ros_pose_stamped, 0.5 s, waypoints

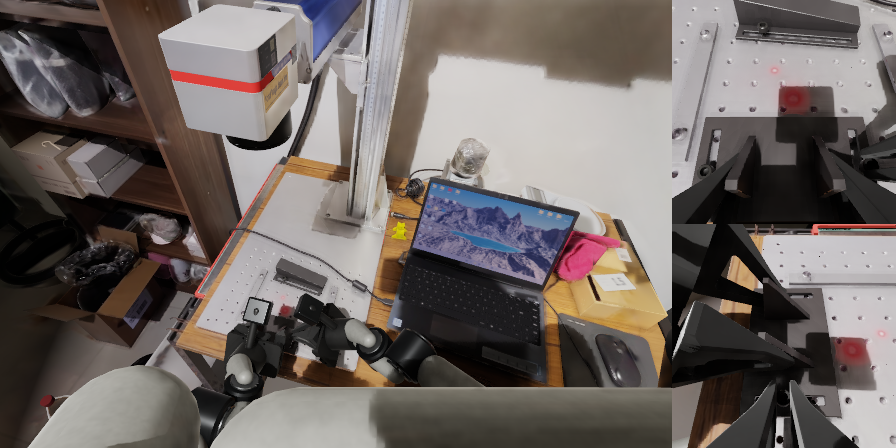R 366 126 46, 22 83 -52, 97 -25 1, 8. L 375 182 41, 78 -19 -59, -25 -97 -3, 52. Base. Camera 66 60 692, 69 -2 -73, 0 -100 2
right_pose: {position: {x: 0.3660, y: 0.1263, z: 0.0462}, orientation: {x: -0.686, y: -0.537, z: -0.392, w: 0.296}}
right_gripper: {position: 0.0082}
left_pose: {position: {x: 0.3753, y: 0.1821, z: 0.0411}, orientation: {x: 0.884, y: -0.119, z: 0.450, w: 0.046}}
left_gripper: {position: 0.0520}
base: {forward: 0.0000, left: 0.0000, turn_left: 0.000}

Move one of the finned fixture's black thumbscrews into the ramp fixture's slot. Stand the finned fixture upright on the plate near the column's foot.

right_pose: {position: {x: 0.3657, y: 0.0545, z: 0.0675}, orientation: {x: -0.687, y: -0.536, z: -0.397, w: 0.289}}
right_gripper: {position: 0.0000}
left_pose: {position: {x: 0.3714, y: 0.1834, z: 0.0432}, orientation: {x: 0.886, y: -0.118, z: 0.446, w: 0.046}}
left_gripper: {position: 0.0425}
base: {forward: -0.0001, left: 0.0000, turn_left: 0.000}
